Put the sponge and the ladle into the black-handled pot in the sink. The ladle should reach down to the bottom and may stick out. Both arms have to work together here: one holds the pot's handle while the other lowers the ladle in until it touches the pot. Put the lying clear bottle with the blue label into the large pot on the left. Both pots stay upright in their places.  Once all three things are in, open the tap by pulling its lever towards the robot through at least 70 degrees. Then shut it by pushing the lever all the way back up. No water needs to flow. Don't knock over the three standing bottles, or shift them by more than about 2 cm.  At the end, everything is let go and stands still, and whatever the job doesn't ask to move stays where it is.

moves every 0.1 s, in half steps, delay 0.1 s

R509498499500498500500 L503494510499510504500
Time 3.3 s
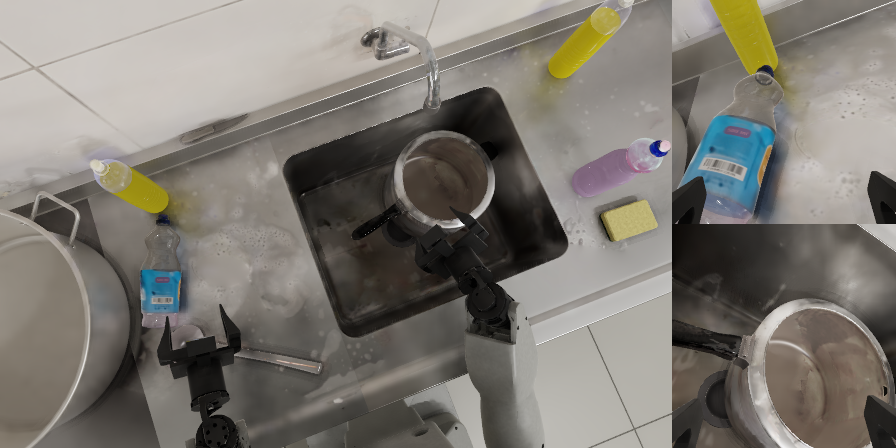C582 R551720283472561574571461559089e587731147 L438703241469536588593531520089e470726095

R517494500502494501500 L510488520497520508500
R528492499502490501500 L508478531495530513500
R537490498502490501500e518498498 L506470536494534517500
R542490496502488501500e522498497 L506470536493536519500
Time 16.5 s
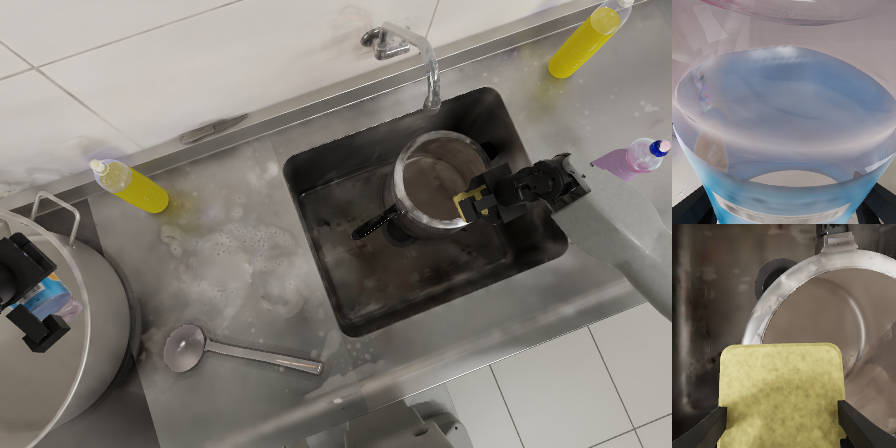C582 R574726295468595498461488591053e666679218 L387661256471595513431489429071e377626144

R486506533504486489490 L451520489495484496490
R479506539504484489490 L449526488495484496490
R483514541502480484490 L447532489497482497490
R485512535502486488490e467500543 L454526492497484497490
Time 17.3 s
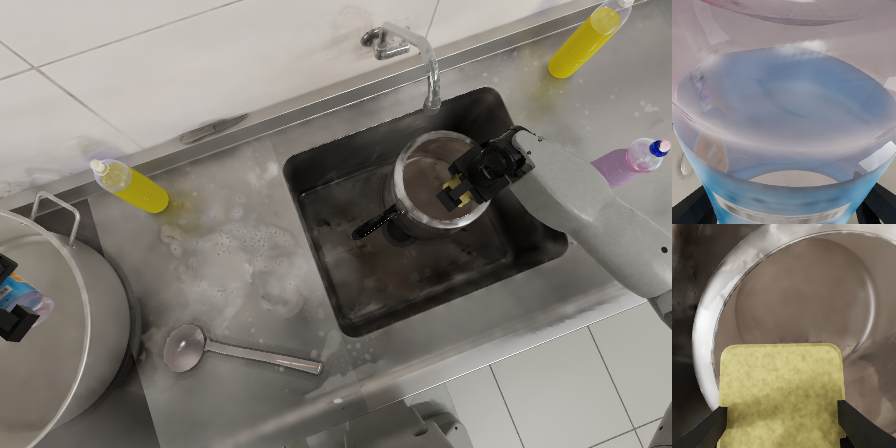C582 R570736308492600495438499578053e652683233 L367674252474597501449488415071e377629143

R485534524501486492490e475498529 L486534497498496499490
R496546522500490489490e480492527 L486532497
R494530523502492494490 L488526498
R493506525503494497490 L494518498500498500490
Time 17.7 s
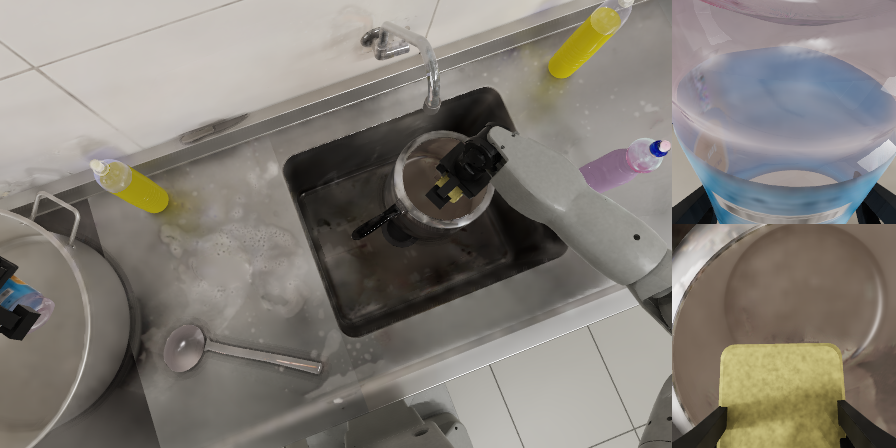C582 R570744311499600494432504573053e647684238 L365679251475597500451488414071e377631143

R492508516 L497514497
R496518505e497490509 L496512499
R497522501e501488509 L498512499e500514500
R499516502 L496512499e500514500
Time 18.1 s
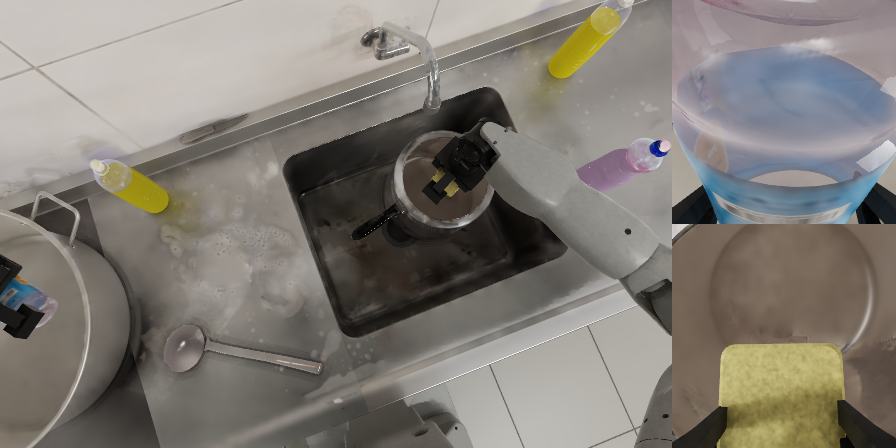C582 R568748312500600494429504571053e645684240 L365682251475597501452488413071e377632142

R506504513 L499516496
R502506511503500499490 L498516495
R501512504 L498508499
R499508502e501488509 L498504499
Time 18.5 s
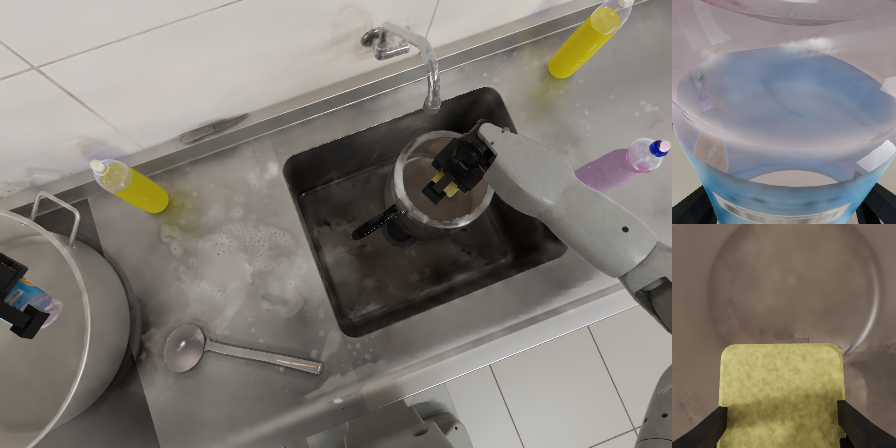C582 R569749314501600495430504572053e645683241 L365685251475597500452487413071e377634143

R496504501e504488508
R497496503
R502490507
R502494505
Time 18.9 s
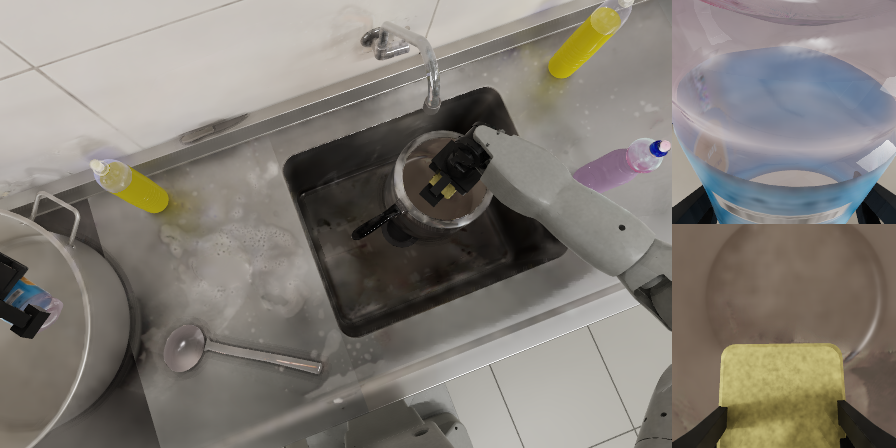C582 R568750314500600495429504571053e645682241 L365685251475597500452487413071e377634143

hold
hold
hold
R501520503 L498514499500496500490
R504542506 L497528497500494500490
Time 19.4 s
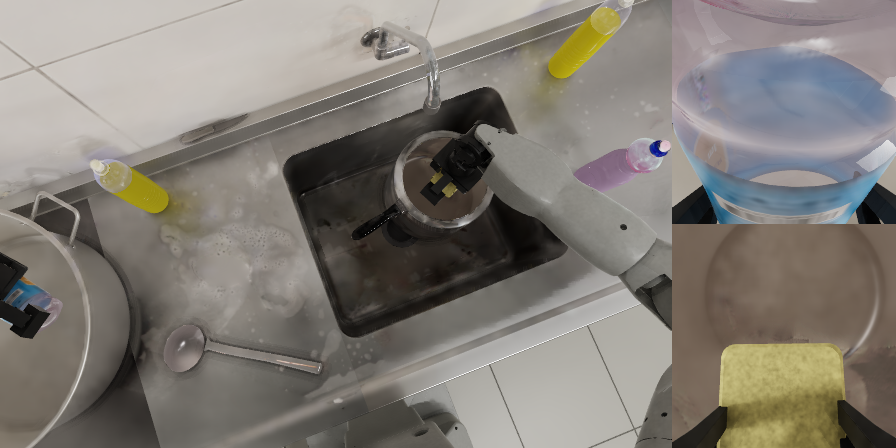C582 R569750314500600495430504571053e645682241 L365685251475597500452488413071e377634142

R505558508 L494548494501492498490
R502566501498496499490 L491564488501490498490
R499570497 L490572486498486499490
R499566502 L489570483498486499490
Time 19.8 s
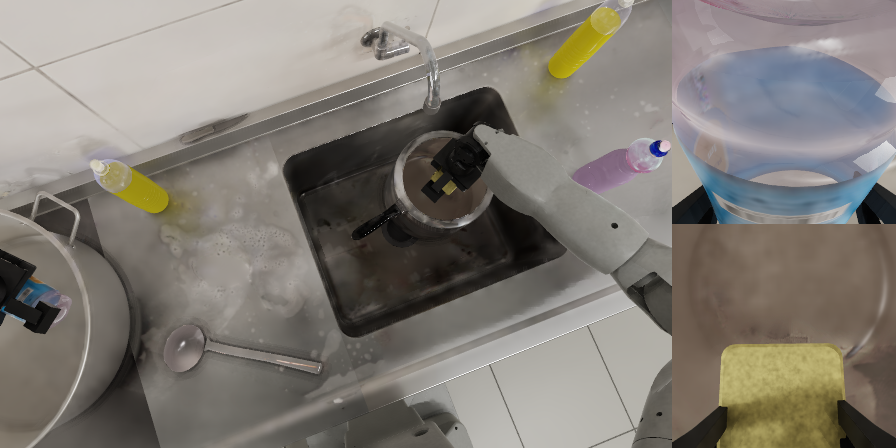C582 R570759317500600496430503571053e643685241 L364693251475597500457489410071e377636142

R501564504 L491562488501488498490e502528494
R501562504 L493554489501490498490e502528494
R499564502 L495552490501492498490
R499564502 L494552487498492499490
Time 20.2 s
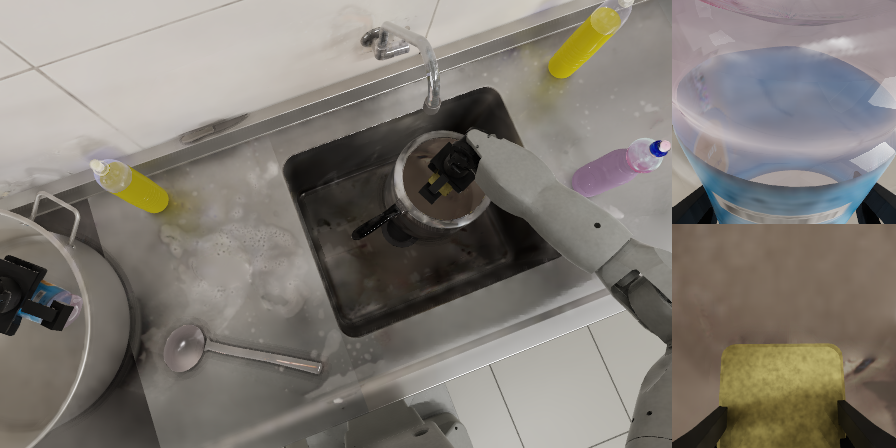C582 R571770319500600496430503571053e639689241 L362704249476597499464491407071e378640141

R498542499 L496528492
R498536499497498501490 L497518497
R497538501 L498514499501498498490
R499540502 L496514499
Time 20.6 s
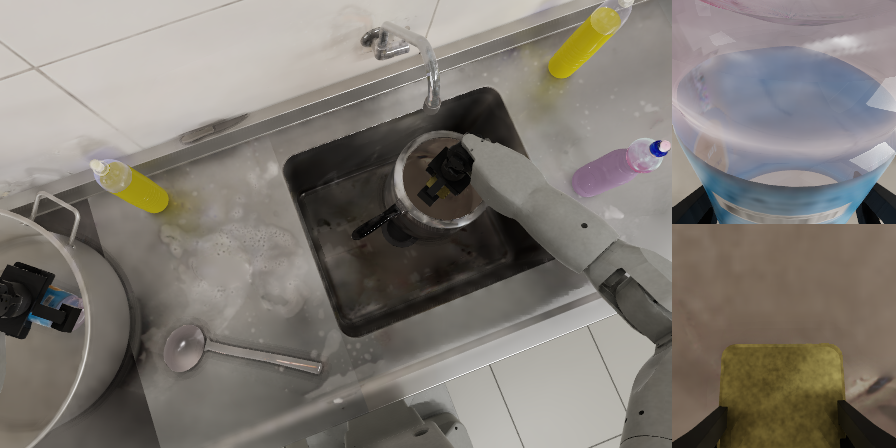C582 R572779320500600495429503571053e636692241 L361710247476597498467490406071e378642141

R498534499 L497514497500496500490
R494526498 L501514498
R496524499 L501512498
R496522499 L501510498501498498490
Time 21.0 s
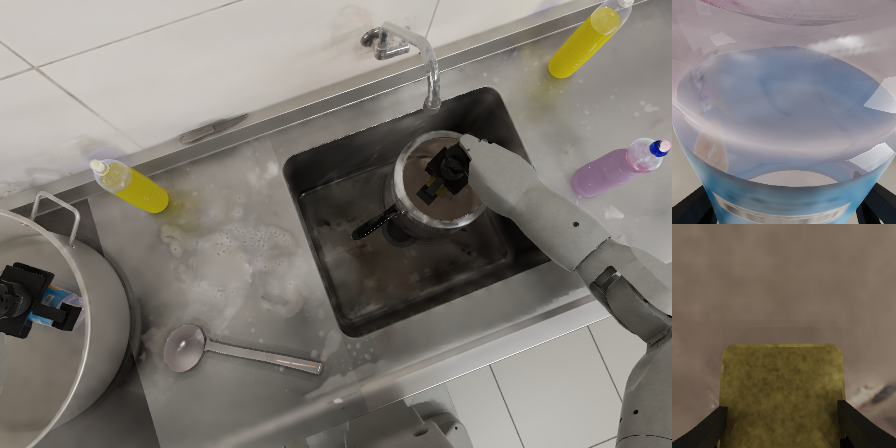C582 R573784321500600495429503571053e633693241 L360712247477597498469491405071e378642141

R499520497 L499510497
R497520497 L499512497
R497520497 L499512497
R497516497 L501510498498498499490
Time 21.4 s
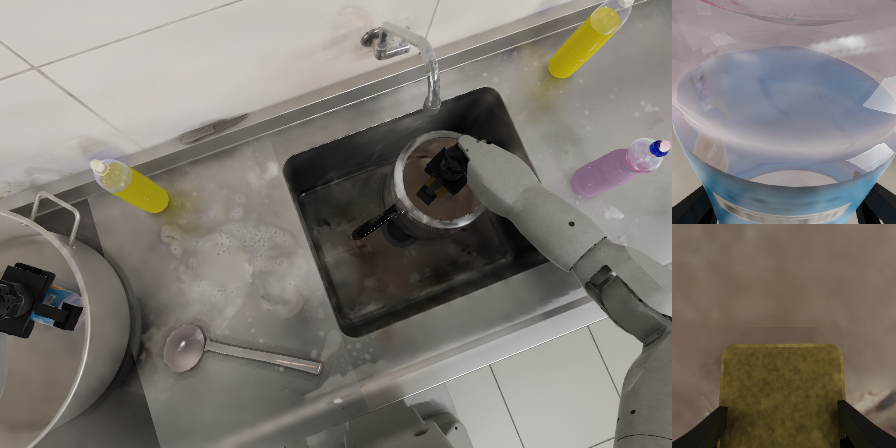C582 R573786322500600496429503571053e632694241 L360714247477597498469491405071e378642141

R495510496500498500517 L501506498498498499519
R495506496500498500517 L502502501500498500519
R496506494499498502513 L502502501500500500515
R496506494
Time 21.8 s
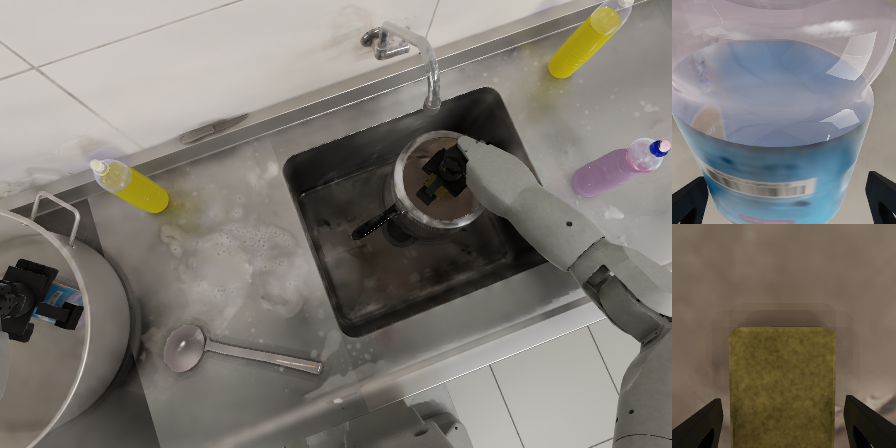C582 R573787322500600496429503571067e631695241 L360714247477597498470491405087e378642141

R498506495
R498504495
R497502497
hold
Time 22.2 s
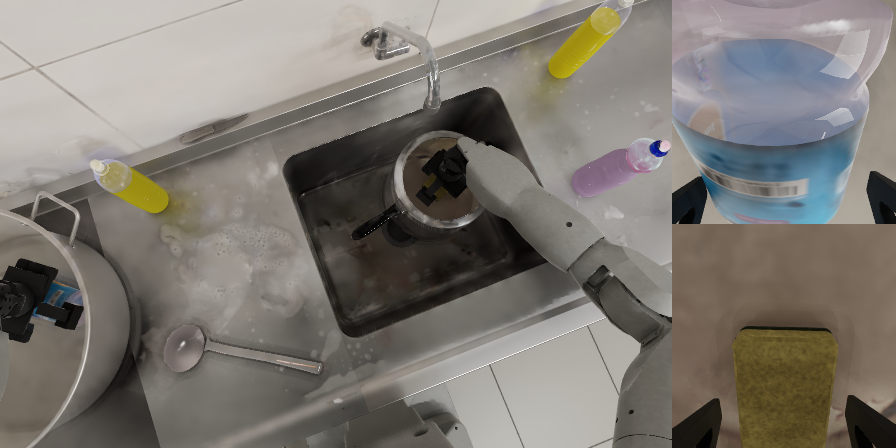C582 R573788321499600495429503570068e631695241 L360715247477597498470491405088e378642141

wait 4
R498492499 L502482501
R499482497 L506466502
R499474497 L509440503
R501472496 L510420508
R508480501 L504438508
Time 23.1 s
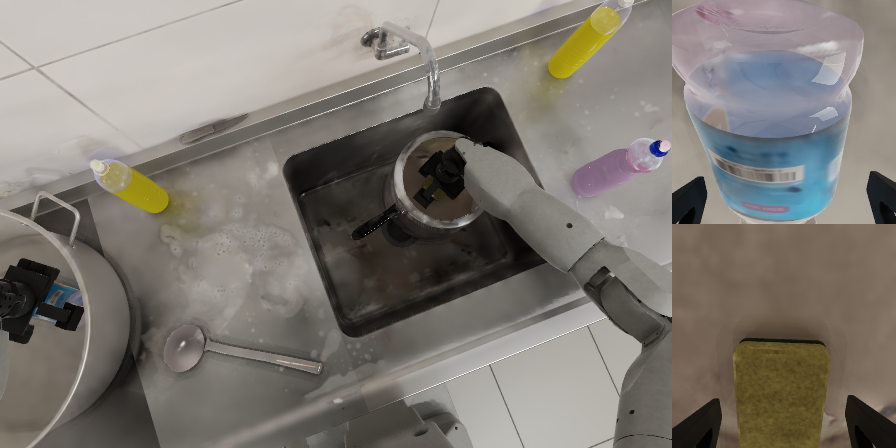C582 R571786320499600495428503569068e632695241 L363710247477597496470489405088e378641141

R508482503 L504442506
R506482500 L513436500503498499500
R503478499 L519426500
R504482501 L511438506
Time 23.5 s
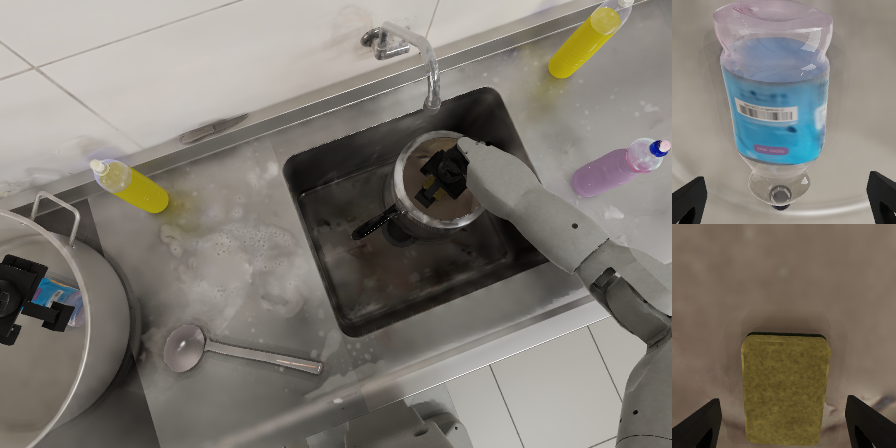C582 R571782319499600495428503569068e634693240 L366697247478598497470490405088e377638141

R506480502 L512436509506498502500
R504478499 L520436503504498501500
R502472501 L529428502504500499500
R505478504 L518446504
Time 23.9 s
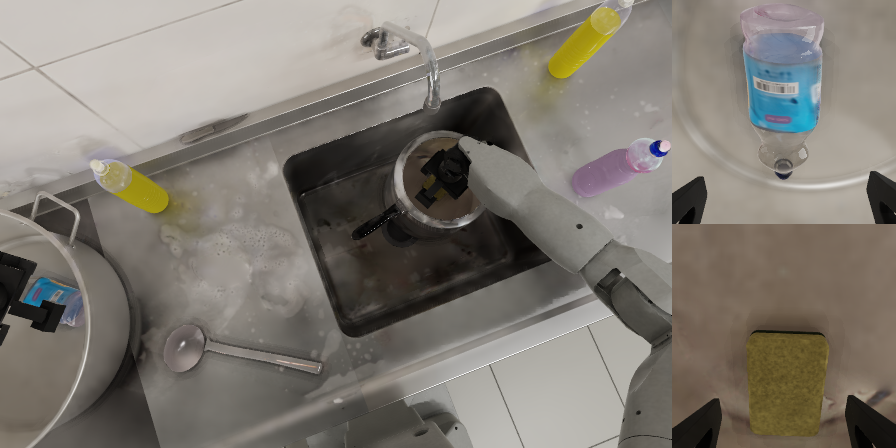C582 R570779319499600495428503569068e636692240 L370686248478597498470491405088e377636140

R506476502 L521442506508498501500
R504472499 L533442502506496500500
R503468499 L544434501506498500500
R504476501 L530452505
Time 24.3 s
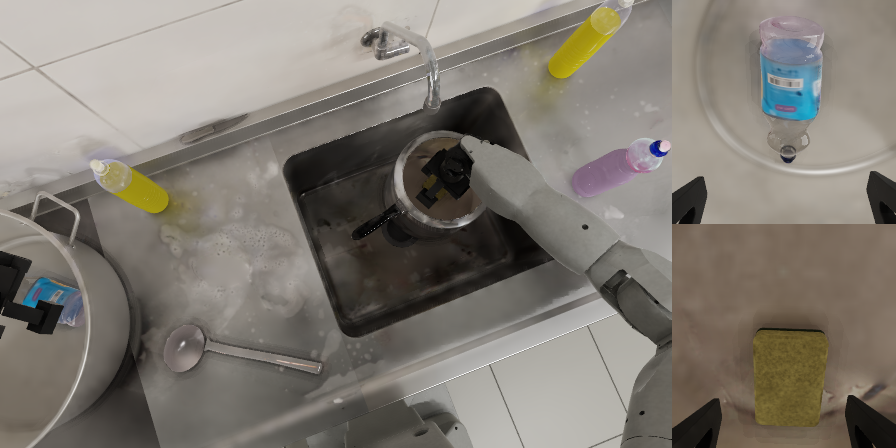C582 R570776318499600495428503569068e637691240 L375675248477597501471494404088e377634140

R504474501 L538454505508498501500
R502470501 L552460502509496499500e499478496
R500462500 L568460501511498500500e499476497
R502470505 L545462504510498502500
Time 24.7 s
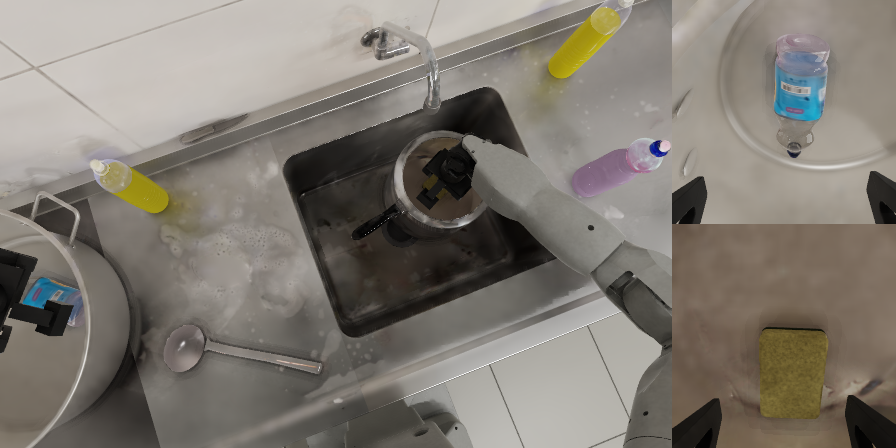C582 R570772316499600494428503569068e639690240 L383670248477597504473498404088e377632140

R503468503 L551464506513500500500
R503462499 L561480503511496500500
R503456499 L575490498511498500500
R502466505 L549494499508500501500
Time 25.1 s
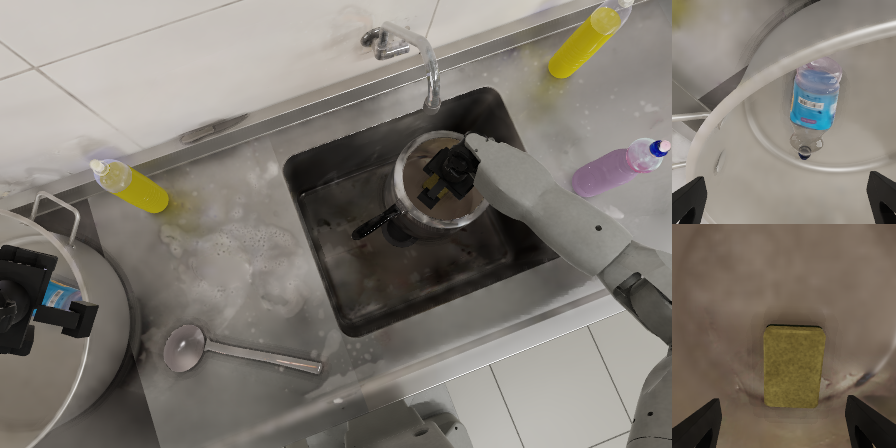C582 R569767315499600494428503569068e641688240 L394664249477597511474505403088e377629140

R503464503 L548500498510498502500
R501456496 L557506495513494500500
R499448496501500498500 L573510492511496500500e501492498
R500440500 L569518491511498500500e500494500
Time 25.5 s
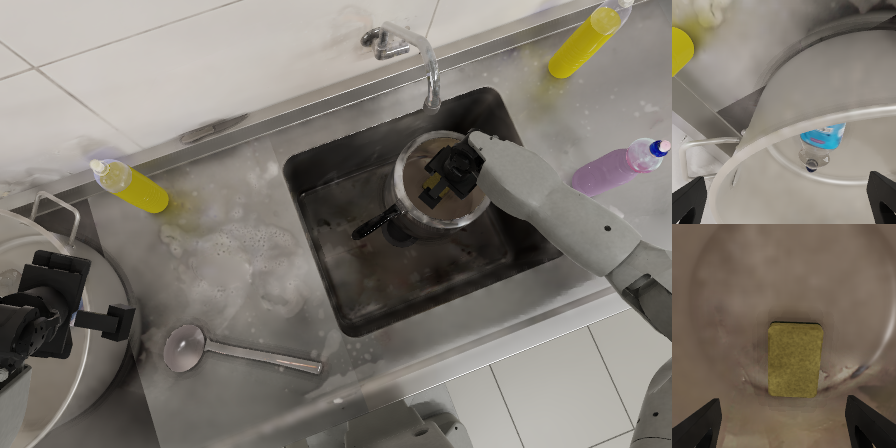C582 R569759314500600494428504569068e643685241 L408666248477596517477512403088e377629141

R500436500 L567516492513496500500
R498440499 L564512493515496501500
R499442497 L564528489513496500500
R496444494502502501500 L564534489511496500500
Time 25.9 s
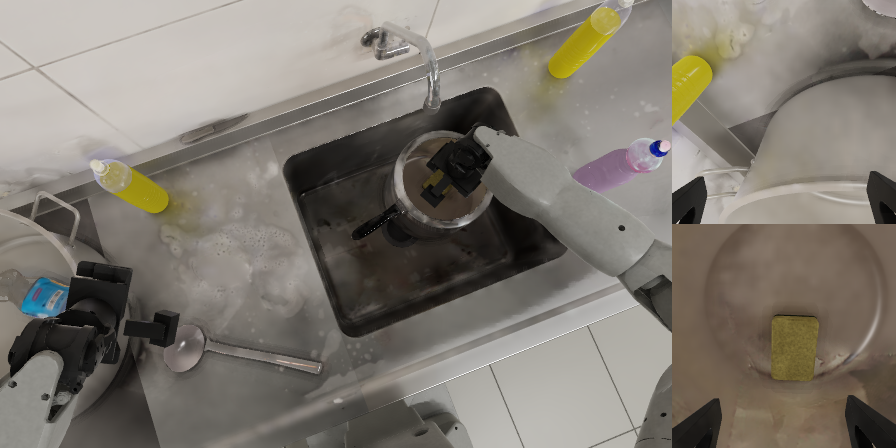C582 R568750313500600495428504569068e645682241 L419669247476594524480520404088e377629141

R494446494 L562536486509498499500
R488458487506504506500 L562538488511498500471
R477466481509504512500e526478492 L560540488511496500471
R477472477508504513500e527478491 L559544485509496499483
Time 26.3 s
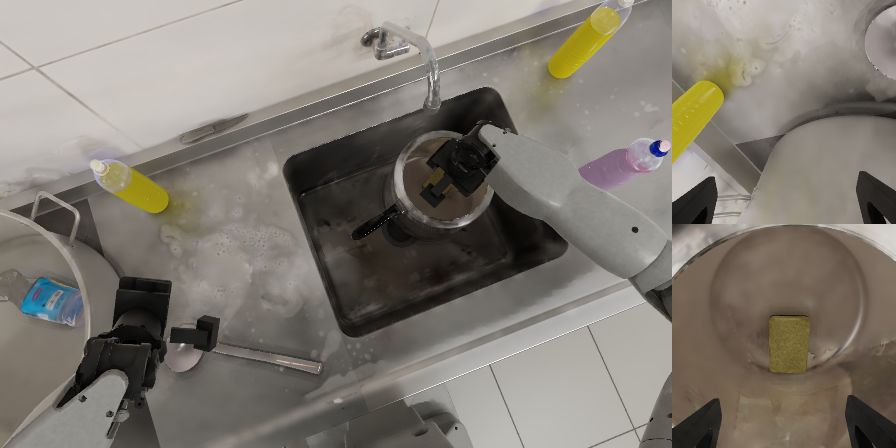C582 R563740311494600499429497571068e648679241 L432677244475592532483528406058e377632143

R482488474506504513500 L559544485509498499500
R477492477508504513500 L560544486509498499500
R476498472506504513500 L559544483509496499500e506540525
R477502470506504513500 L562544482507498498500e508546531
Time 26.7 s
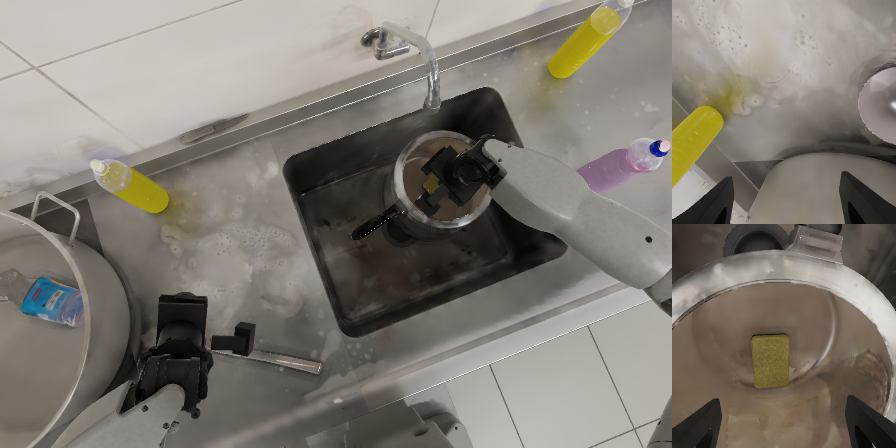C582 R558738306485599504432487572068e652678238 L443686242475590537485534407058e378636147

R478504473506506513500 L567548480508498496500e510550531
R481504476506506513500 L573556473504498495500
R491504484504502508500 L550536480
R486506480505502510500 L539524486499500497500
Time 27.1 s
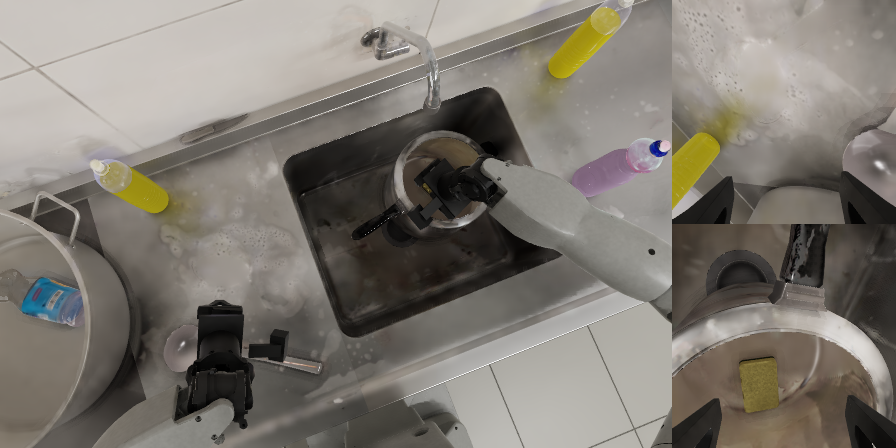C582 R553739302477597508435478573068e654679235 L454694238476589539487537408058e379643152

R475506476507506515500 L539518491503498497500
R467510467508506518500 L547528483502500494500
R469514463507504515500 L559540472496502492500e527608508
R474514467507504515500 L571544462491504488500e532608512
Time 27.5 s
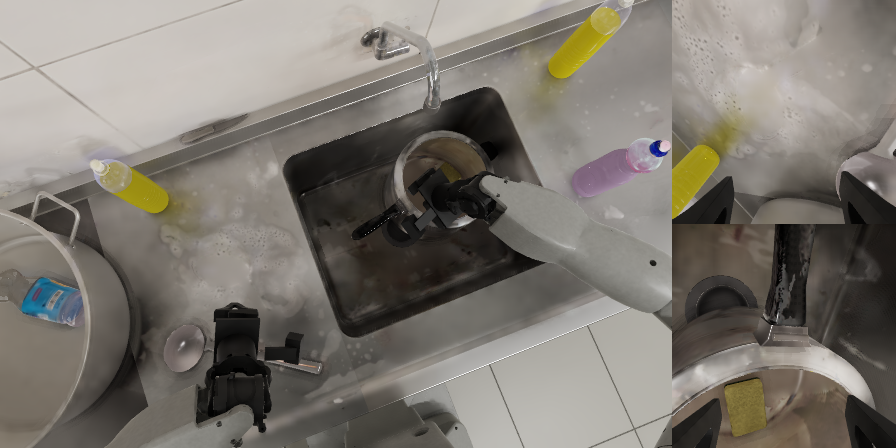C582 R547740298466593515440467573068e656680232 L458696237477588541488539409058e381650156

R476510472505506515500 L585544454486506484500e536608519
R486506480505504510500 L587542453485506484500e535598521
R480508478507504511500 L588534445473510480500e531576526
R475508476510506514500e504522472 L588524438466514477500e525552530
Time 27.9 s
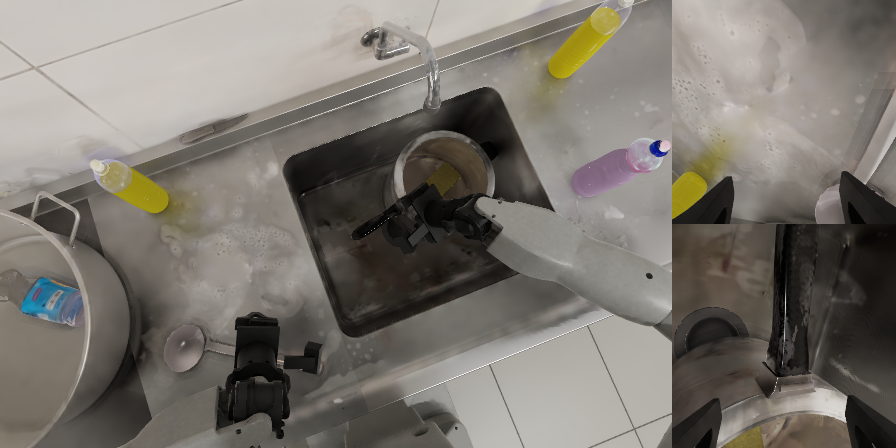C582 R542742293458588520446457573068e658682227 L468701232483592535488534407058e385661158

R477508475506504513500e504522472 L573514446469516480500
R482514474503502510500 L543502463479512486500
R484512479502502507500 L529498472486506491500
R489502490504502506500 L525502473488506493500e497482514
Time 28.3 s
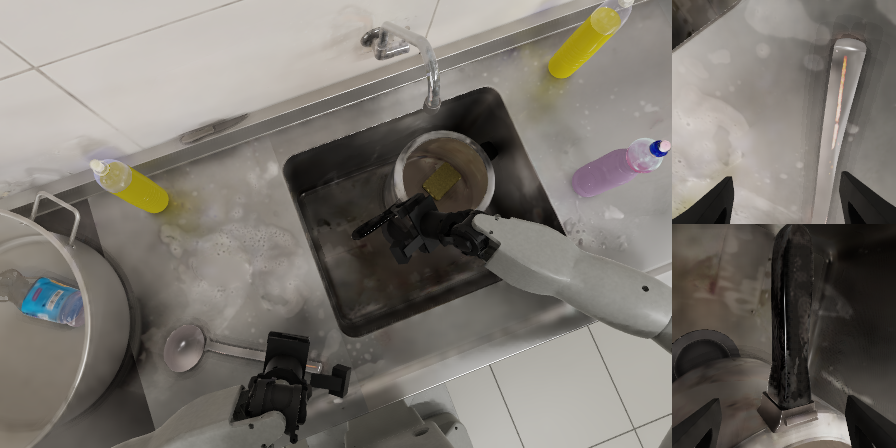C582 R538744289451584525452450572068e659685223 L481703222497598518483517403058e388667163

R494502494 L522502476491504495500e493472514
R497500497503500503500 L514496486
R498500499 L505492498
R500500500 L508498490500500500500
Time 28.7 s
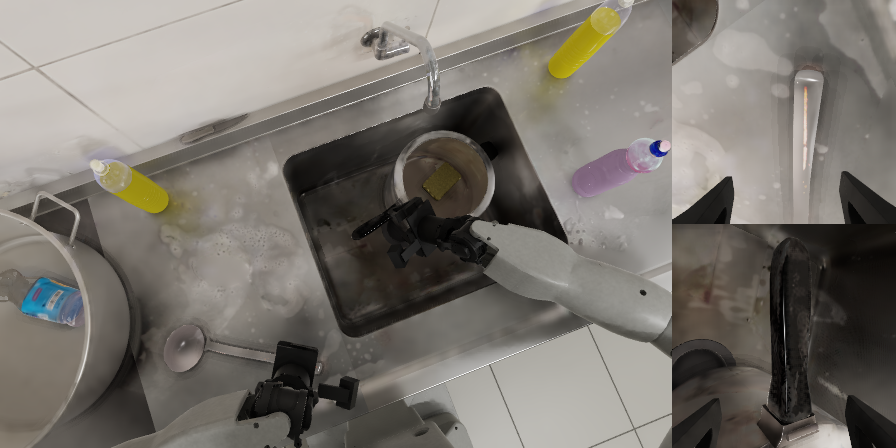C582 R536744288449581528454447571068e659686222 L485704217500599512481512403058e388666164

R500500500502502501500 L510502484e502504501
R498498499 L510502489499502497500e503508499
L510502489e503508497
R498500499 L505500491
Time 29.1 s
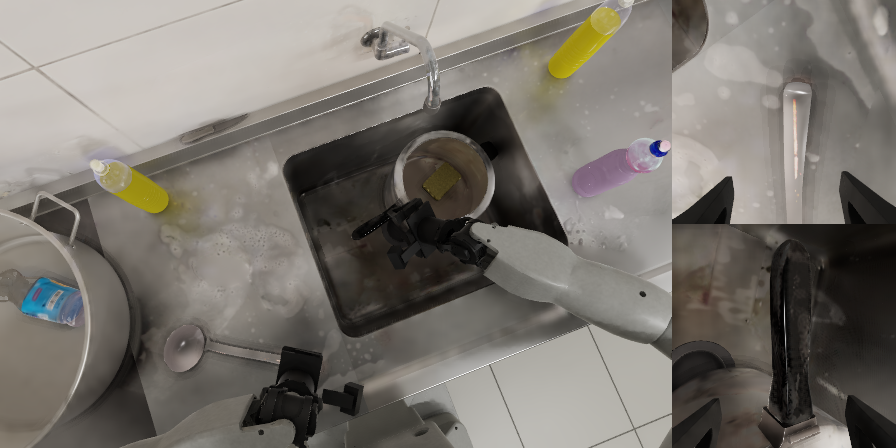C582 R536744287449581528454447571068e659686221 L487705214502599510479510403058e389667164

hold
hold
hold
hold
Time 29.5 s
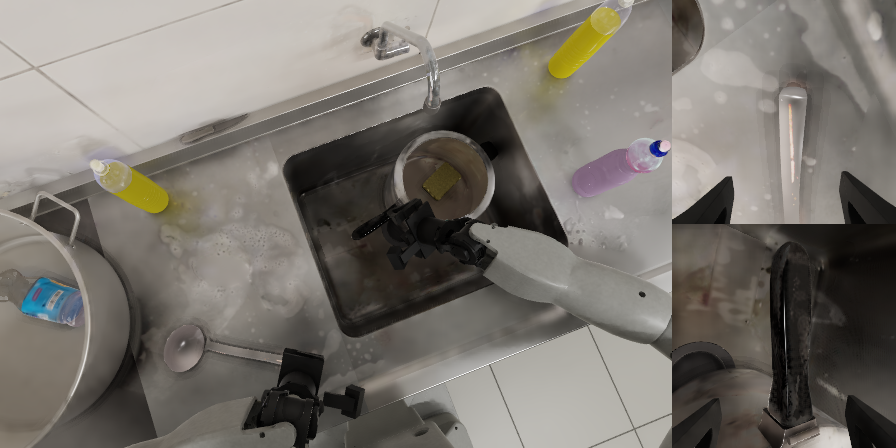C582 R536744287449581528454446571068e659687221 L487705214502599511479511403058e389668164

R487514508501500503491 L499520502498498499491
R476528515501500504491 L497544501498498499491
R479524511499500502495 L498538499498498499495
R481524506 L498538495e496496494
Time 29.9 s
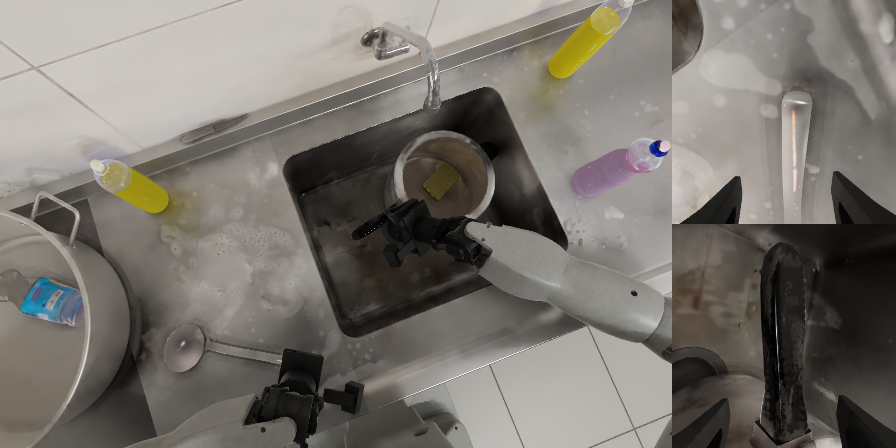C582 R533747289448580529456445571059e657689221 L487709215502599511481511402049e389669163

R481518512 L498534499e494490498
R483516517501500503500 L492530504
R484516514 L494522506
R487516506 L496524501
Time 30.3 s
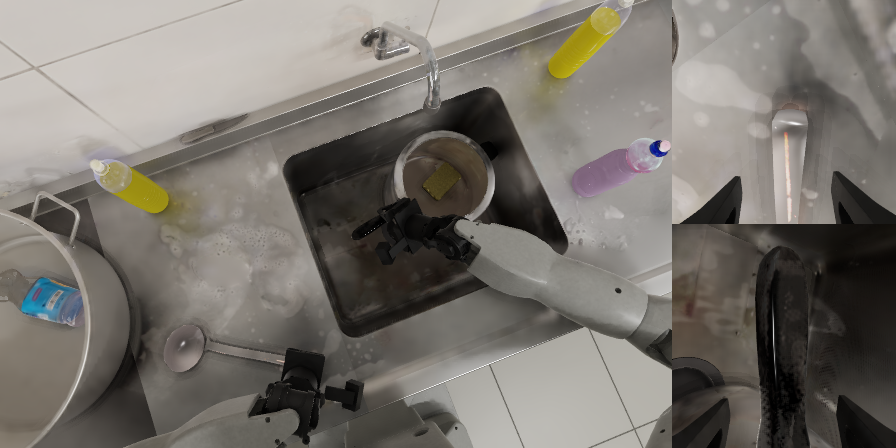C582 R530751290447580529456445571059e653693222 L487715215503599510480511403049e389670162

R490514505 L497522497
R492510505 L498518499
R493508508 L497518501
R494512506 L497520501
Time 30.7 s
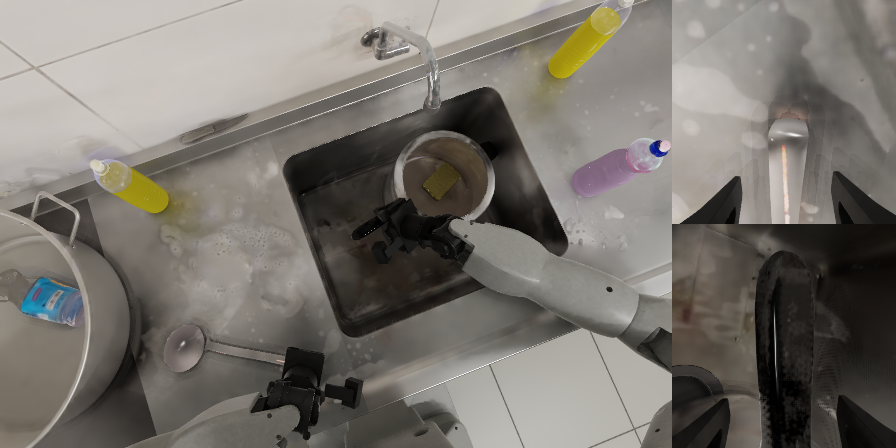C582 R528754291447580529456445571059e651695222 L487719214503599510481510402049e389671161

R492512505 L497520501
R492506504500500500460 L498512499499500502460
R497502503500500500460 L498506499499500502460
R499498504502500501470 L498502499500500500472
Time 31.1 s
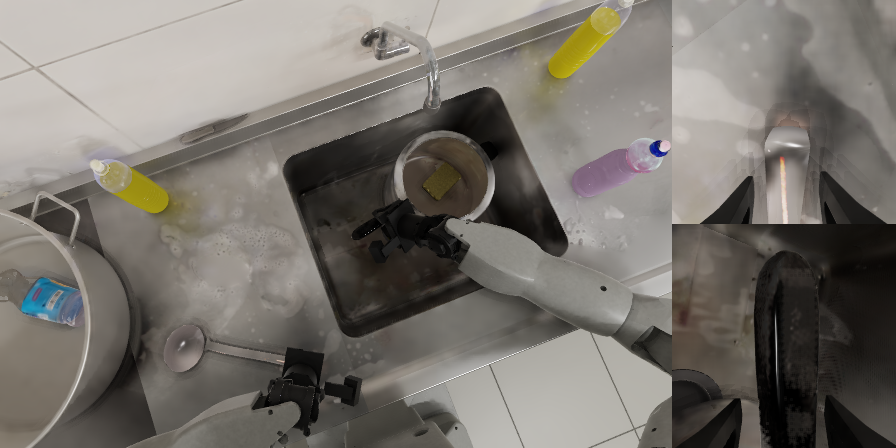C582 R527755292447579529456445571041e649696222 L487721215502599510481510402020e389672160

R501498503500500500475 L498502499500500500488
R502500501500500500475 L498502499500500500488
R500500500500500500475 L499500502500500500488
hold
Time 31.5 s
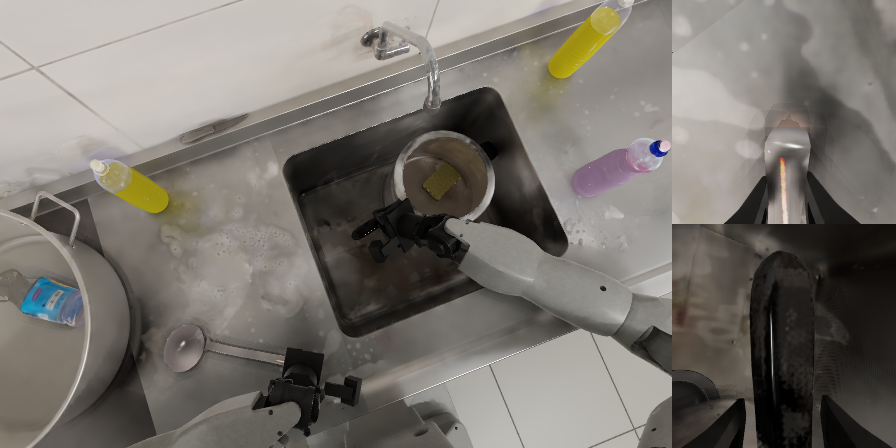C582 R527755292447579529456445571041e649696222 L487721215502599510481510402020e389672160

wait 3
L494486504
L489470507
L483448517499504497490
L478430530499506496490
L482422543498510493490
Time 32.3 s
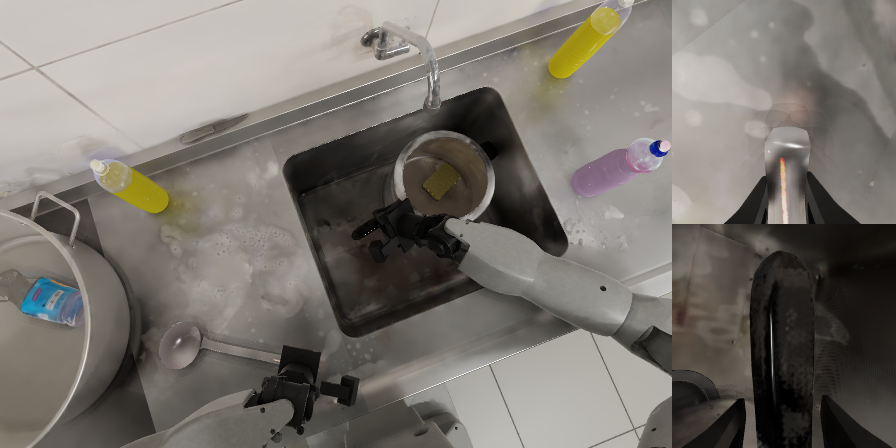C582 R527755292447579529456445571041e649696222 L485715216504600508479509403020e388669161

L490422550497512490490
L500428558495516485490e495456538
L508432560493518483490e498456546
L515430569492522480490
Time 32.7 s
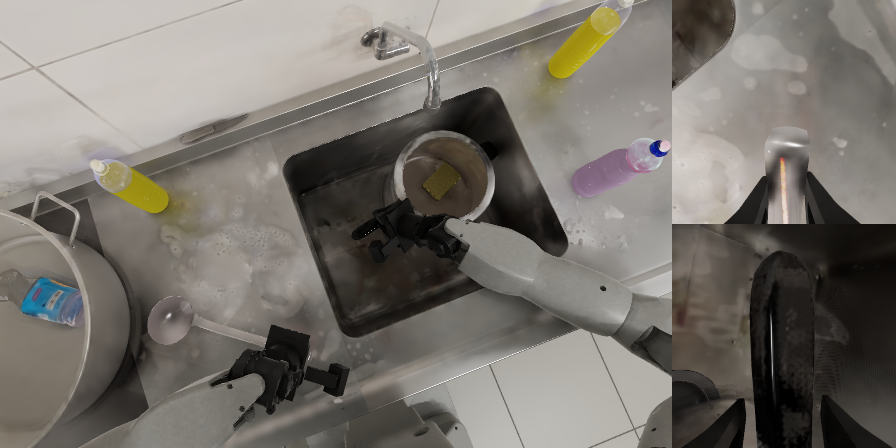C582 R527755292447579529456445571041e649696222 L484700225515599499469504405020e388663166

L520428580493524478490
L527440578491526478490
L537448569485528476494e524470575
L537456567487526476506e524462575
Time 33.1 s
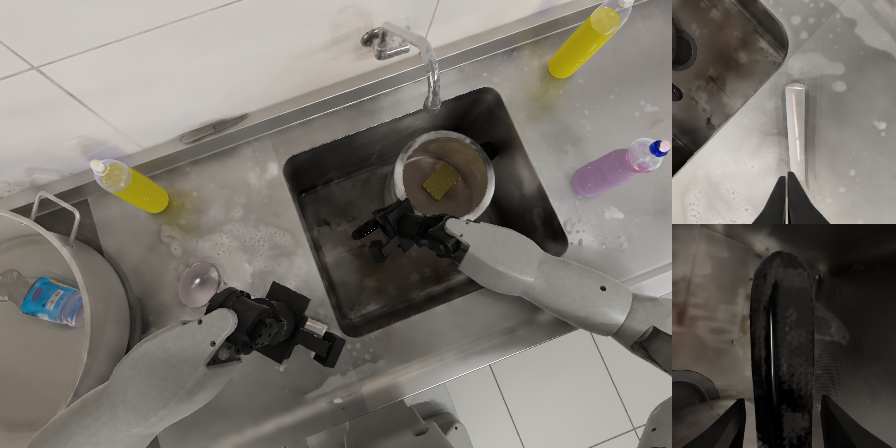C582 R527755292447579529456445571041e649696222 L488689238528596491456504410002e390659176

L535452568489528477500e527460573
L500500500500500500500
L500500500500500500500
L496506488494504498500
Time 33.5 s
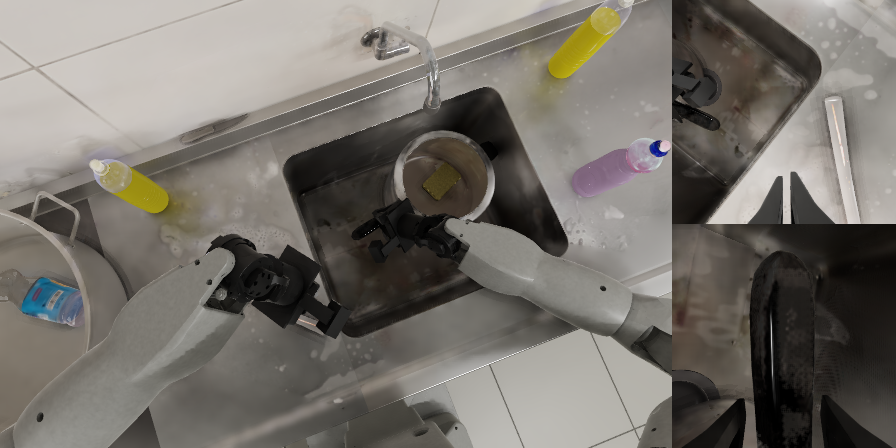C582 R527755292447579529456445571041e649696222 L492683245535592483446505416004e393654186

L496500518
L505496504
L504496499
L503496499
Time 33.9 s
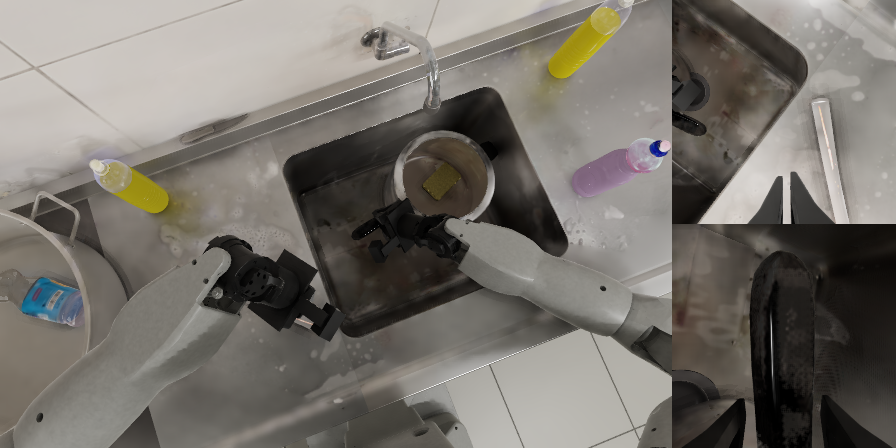C582 R527755292447579529456445571041e649696222 L491685245536591480446503416004e393655184

L501496498
hold
hold
hold
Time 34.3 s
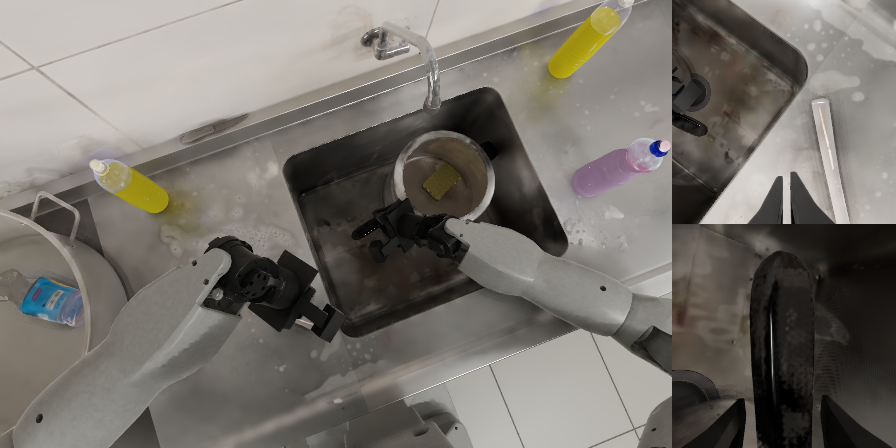C582 R527755292447579529456445571041e649696222 L491685245536591481446504416004e393654185

hold
L501506496504496508540
L503512492509492516540
L503524486514488526540e493458508
L502532482514486531522e493448512
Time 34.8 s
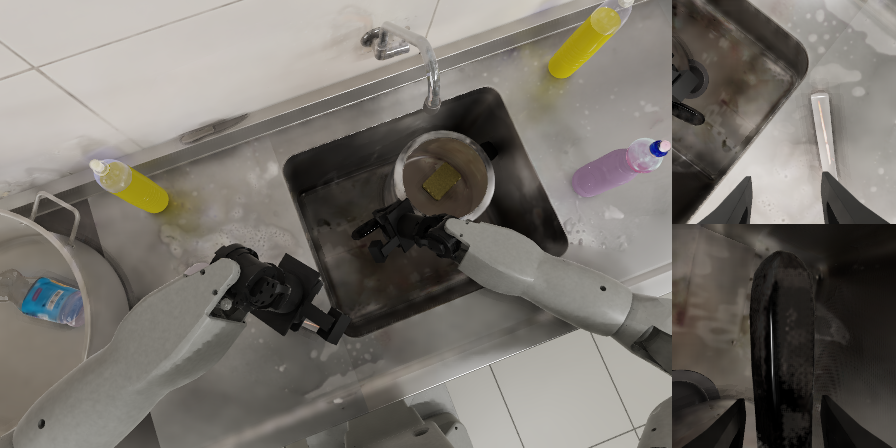C582 R527755292447579529456445571041e649696222 L492686244530594486449503414044e393653185

L492538482517486536510
L490538488517488536500
L493544483510490531500
L497548478504494525500e511470527
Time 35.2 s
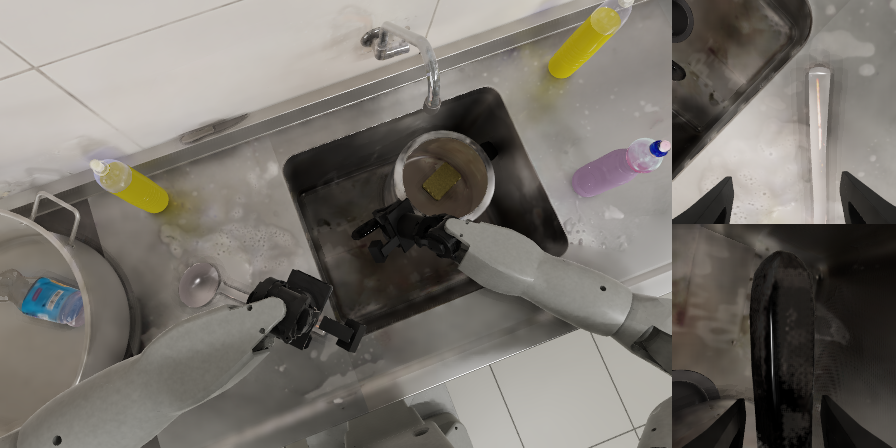C582 R527755292447579529456445571041e649696222 L490694242507600499458502409058e392645188

L499538478502496518500e510472525
L497520490505498515500
L504508495505498508500
L507512486
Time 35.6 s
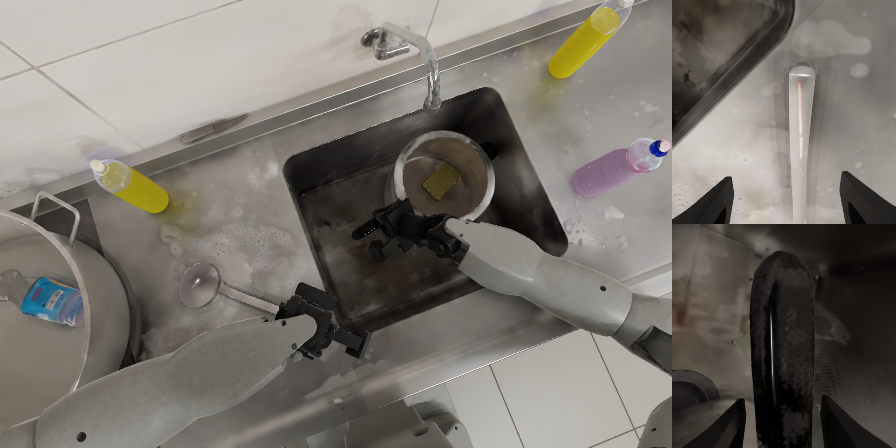C582 R527755292447579529456445571041e649696222 L489701238495600500461498408058e394642192

L509512482
L506512483499500504500
L505512485
L507510488
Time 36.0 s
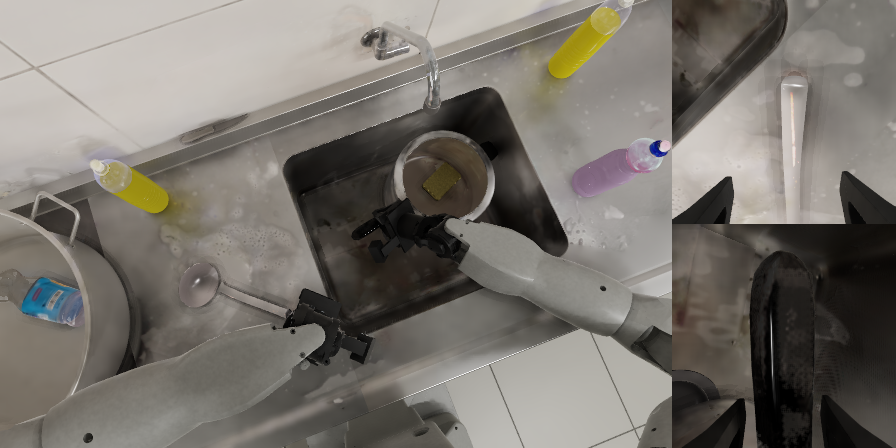C582 R527755292447579529456445571041e649696222 L491703235493600500462498408058e395642193

L505510485
L502508490
L500506494
L499506497
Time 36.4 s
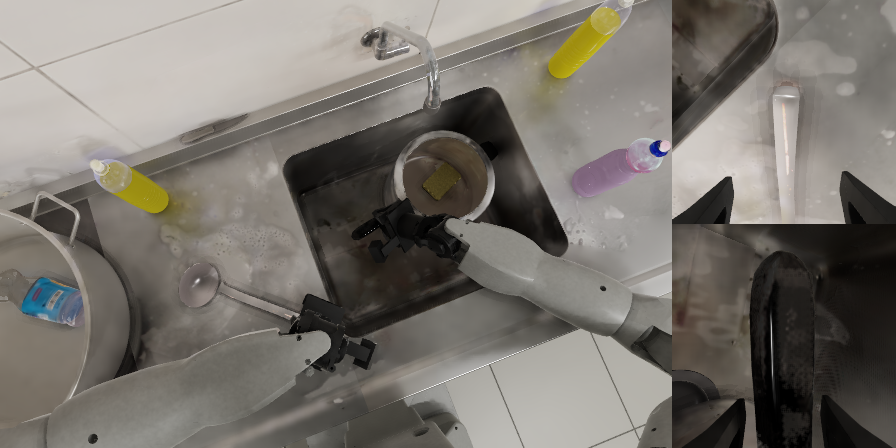C582 R527755292447579529456445571041e649696222 L492704234493600500461498408058e395642193

L499504497
L501504498
hold
hold
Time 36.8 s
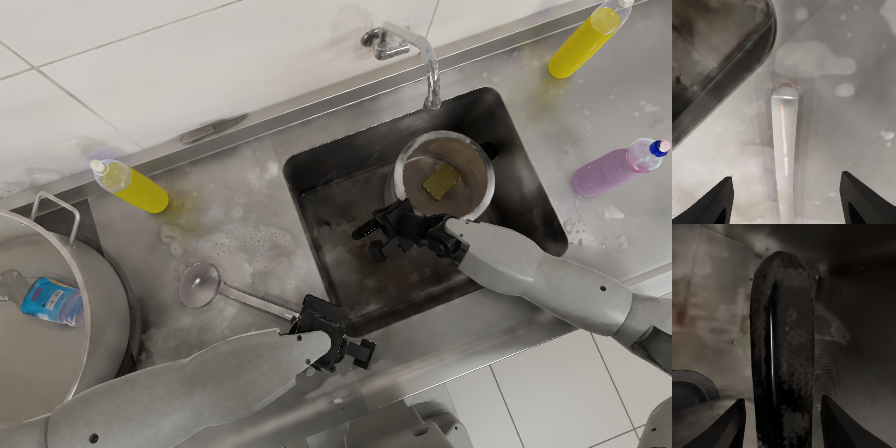C582 R527755292447579529456445571041e649696222 L492704233493600500461497408058e395643193

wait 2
L496524501501500503491
L492548499501500503491
L494540498497500501494
L496534499
L495532502e500540487
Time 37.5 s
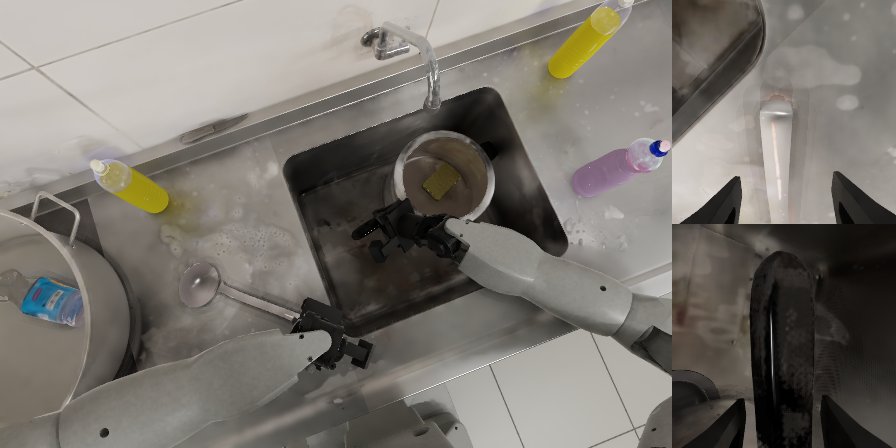C582 R527755292447579529456445571041e649696222 L490712232491600499462496408050e395647192

L495532502e502546484
L498526493
L496522492
L497514503
